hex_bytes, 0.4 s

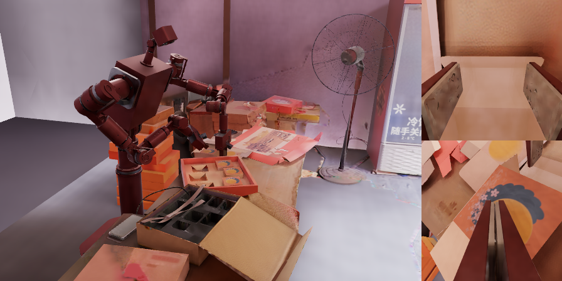R -27 766 2007, 58 68 45, 32 32 -89, 0. L 69 816 1981, 0 100 1, -38 1 -92, 44. Camera 846, 0 34 94, 100 0 0

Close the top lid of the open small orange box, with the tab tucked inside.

800800800800800800FFF80775B80D800800800678
